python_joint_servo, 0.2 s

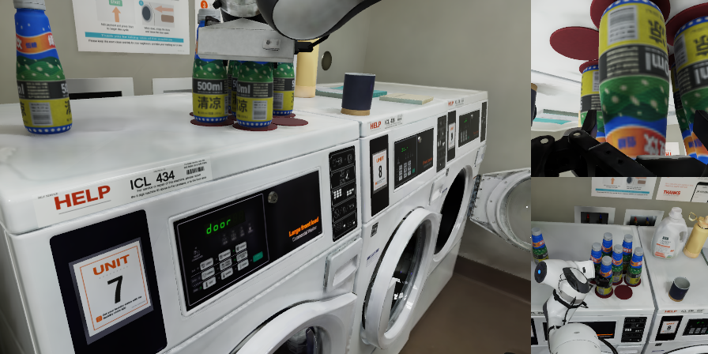R joints 42 1 -38 -106 -57 127 84, 684 -80 122, 50 -63 -59, 78 62 0, 85. Camera 202 432 145, 61 -72 -33, -75 -66 5
arm.servo_j([0.742, 0.022, -0.660, -1.853, -1.000, 2.213, 1.458])
arm.gripper.move(0.085)

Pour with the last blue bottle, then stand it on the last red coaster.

arm.servo_j([0.779, 0.001, -0.617, -1.863, -1.001, 2.174, 1.472])
